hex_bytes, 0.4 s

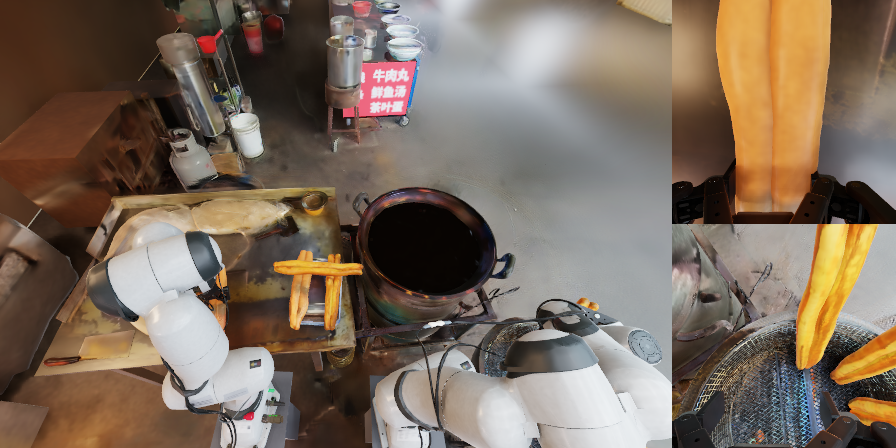R 733 966 273, 18 93 31, 87 -1 -49, 89. L -486 1104 445, 4 99 -16, 97 0 25, 62. Camera 1156, 0 78 62, 100 0 0

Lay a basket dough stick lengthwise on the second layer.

7B5A5B8AE84F95B75500D8008008008008008004FF
